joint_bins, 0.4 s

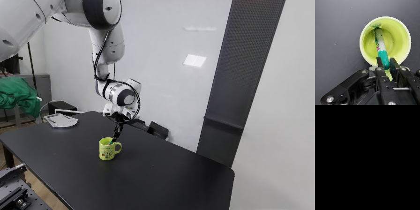R joints 3 40 9 -110 12 143 50, 564 161 114, -16 20 -97, 77 64 0, 17. Camera -14 -370 573, 85 43 -29, 48 -87 13

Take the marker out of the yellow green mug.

120 104 127 134 125 98 127 0
